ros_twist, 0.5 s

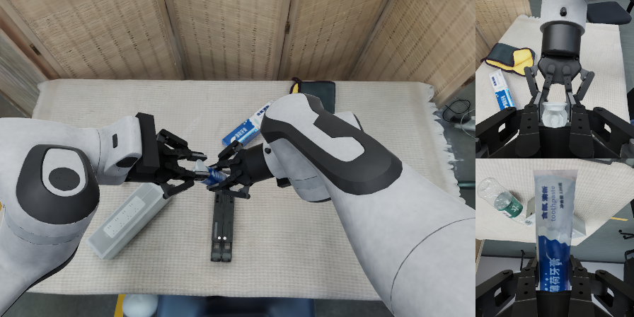R 453 38 236, -8 83 -55, -99 -12 -4, 32. L 447 60 326, 17 -73 -66, -98 -21 -3, 29. Camera 235 -25 864, 39 1 -92, 0 -100 -1

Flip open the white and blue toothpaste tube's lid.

right_twist: {linear: {x: 0.008, y: -0.037, z: 0.024}, angular: {x: -0.61, y: -0.13, z: 0.01}}
right_gripper: {position: 0.000}
left_twist: {linear: {x: 0.003, y: -0.011, z: 0.001}, angular: {x: 0.49, y: 0.10, z: 0.01}}
left_gripper: {position: 0.000}
